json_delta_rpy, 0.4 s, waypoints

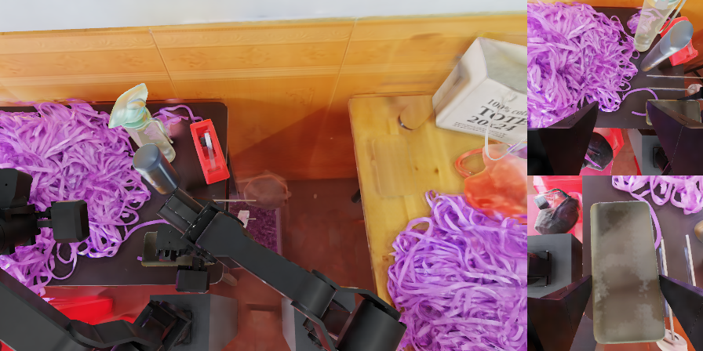R 163 135 74, 2 46 -89, 100 -6 0, 72. L 194 328 259, 44 0 -90, 3 -100 1, 56. Camera 42 -37 815, 36 0 -93, -2 -100 -1

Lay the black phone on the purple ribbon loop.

{"right": {"position": {"x": 0.0, "y": 0.0, "z": -25.0}, "rotation": {"roll": -0.1, "pitch": 0.0, "yaw": -0.5}, "grip": 0.69}, "left": {"position": {"x": -0.1, "y": -0.1, "z": 0.1}, "rotation": {"roll": 0.1, "pitch": 0.5, "yaw": 0.0}, "grip": 0.66}}
